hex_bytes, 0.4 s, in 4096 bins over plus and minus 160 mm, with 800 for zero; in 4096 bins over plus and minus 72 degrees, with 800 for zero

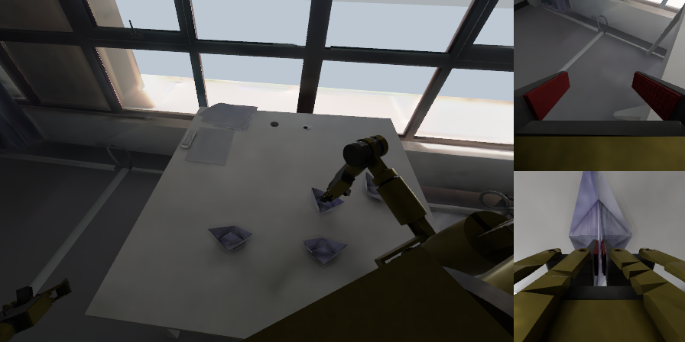R 271 767 601, -18 96 23, -48 12 -87, 4. L -624 778 263, -32 68 66, 91 1 43, 83. Base. Head -24 46. Camera 845, 0 71 70, 100 0 0

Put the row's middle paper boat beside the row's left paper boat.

620C6B8087C17E872DEE7800800800800800800000800800800800800
